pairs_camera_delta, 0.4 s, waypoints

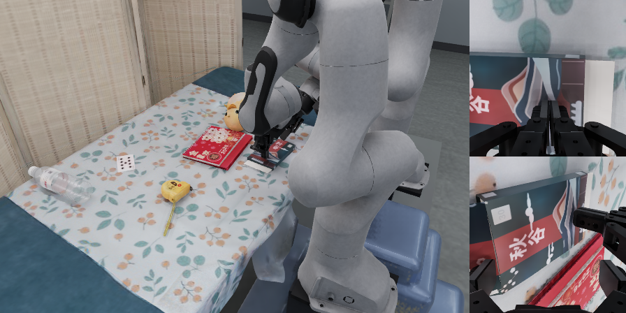R 152 -79 1318, -63 78 3, -39 -28 -88, 85. L 99 -11 1261, 10 71 69, -57 61 -54, 1. Camera 775, 0 -81 -59

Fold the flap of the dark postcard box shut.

R: position x=-5 y=+11 z=+2 rotation rx=+0.1 ry=+0.1 rz=+0.1 | L: position x=+0 y=+3 z=+2 rotation rx=-0.1 ry=+0.0 rz=+0.1 grip=-1
